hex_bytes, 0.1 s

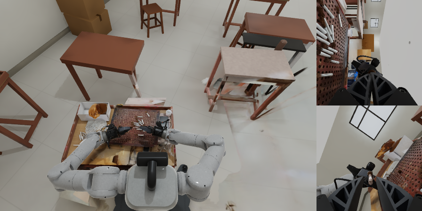R -99 1083 529, -97 -13 22, 2 82 58, 22. L -180 1083 529, 93 -1 36, -2 -100 1, 3. Camera 1255, 2 83 56, 100 -2 0

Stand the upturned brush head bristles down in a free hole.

7F9801819800800800C2D800800800800800800FFF
